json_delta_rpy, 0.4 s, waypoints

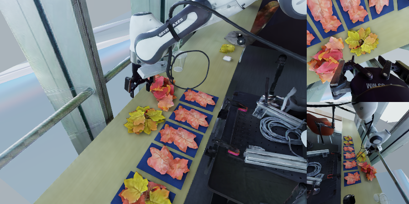R 715 112 141, 1 11 -99, 35 93 11, 88. Camera 345 637 682, 37 -64 -68, -87 -50 0

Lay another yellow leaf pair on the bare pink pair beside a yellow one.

{"arm": {"position": {"x": -36.7, "y": 67.4, "z": -50.3}, "rotation": {"roll": -6.0, "pitch": -2.1, "yaw": -18.0}, "grip": 0.91}}
